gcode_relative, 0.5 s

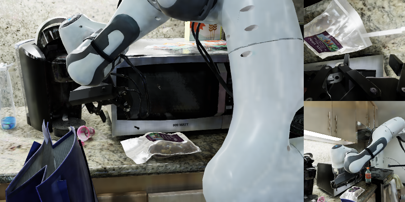R 673 98 118, 22 -39 -89, 50 83 -24, 74. Camera -431 351 536, 90 -30 -31, -31 -95 1

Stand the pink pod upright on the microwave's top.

G91 G1 X50.8 Y46.2 Z-18.5 A6.1 B-3.2 C-6.3 S74.4
